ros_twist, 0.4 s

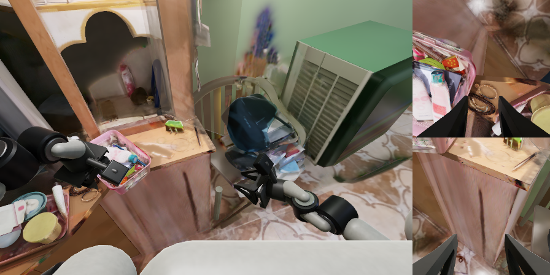R 400 -39 46, 49 77 -40, 84 -53 0, 49. L 348 342 127, 8 1 -100, -94 32 -8, 31. Base. Camera 66 61 578, 69 1 -72, 0 -100 -1

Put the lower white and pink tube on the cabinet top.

right_twist: {linear: {x: 0.000, y: 0.000, z: 0.000}, angular: {x: 0.00, y: 0.00, z: 0.00}}
right_gripper: {position: 0.049}
left_twist: {linear: {x: 0.000, y: 0.000, z: 0.000}, angular: {x: 0.00, y: 0.00, z: 0.00}}
left_gripper: {position: 0.031}
cmd_vel: {linear: {x: 0.048, y: 0.008}, angular: {z: -0.071}}
